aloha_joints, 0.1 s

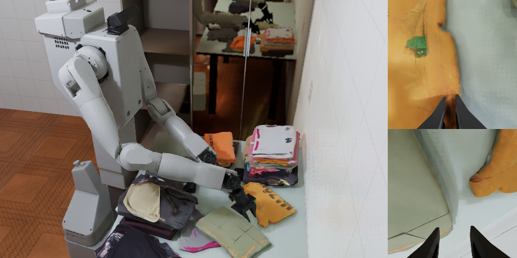R joints -42 -20 45 47 79 18 44, 801 -225 73, 49 -3 -87, 59 74 31, 32. L joints 18 3 -34 -64 -12 33 5, 676 -55 23, 68 -24 -69, -59 -73 -34, 9. Camera 962 -1461 1389, -27 78 -56, 94 33 0
[0.319, 0.045, -0.599, -1.112, -0.202, 0.577, 0.081, 0.11, -0.733, -0.341, 0.786, 0.828, 1.376, 0.321, 0.776, 0.36]

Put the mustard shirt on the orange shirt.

[0.319, 0.045, -0.602, -1.113, -0.202, 0.573, 0.087, 0.00, -0.741, -0.323, 0.793, 0.809, 1.383, 0.315, 0.767, 0.38]
